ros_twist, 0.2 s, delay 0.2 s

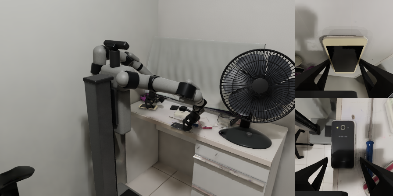R 351 -291 25, -1 43 -90, 100 7 2, 89. L 460 142 25, -9 21 -97, -93 -36 0, 78. Camera -835 -954 715, 71 61 -34, 65 -76 0

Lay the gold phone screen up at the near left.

right_twist: {linear: {x: 0.001, y: 0.002, z: -0.016}, angular: {x: 0.00, y: 0.00, z: 0.00}}
right_gripper: {position: 0.090}
left_twist: {linear: {x: 0.000, y: -0.001, z: -0.021}, angular: {x: 0.00, y: 0.00, z: 0.00}}
left_gripper: {position: 0.068}
